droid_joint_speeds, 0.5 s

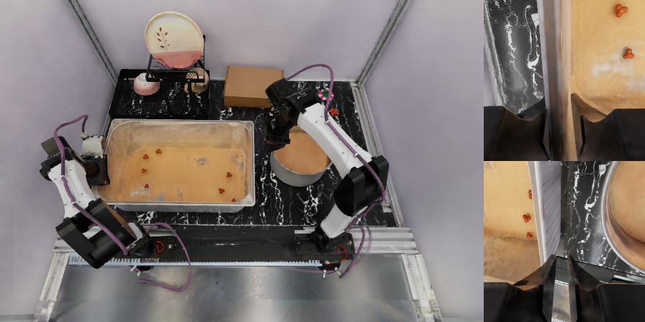R joints 28 95 93 -71 -9 31, 273 -109 197, 19 28 -94, 0 -96 -29, 13. L joints 39 69 54 -54 16 38, 202 440 119, 44 0 -90, -2 -100 -1, 18. Camera -176 -18 937, 48 -1 -88, -2 -100 0

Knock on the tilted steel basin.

[0.00, 0.00, 0.00, 0.00, 0.00, 0.00, 0.86, -0.25, -0.01, 0.64, -0.40, -0.44, -0.09, 1.00]
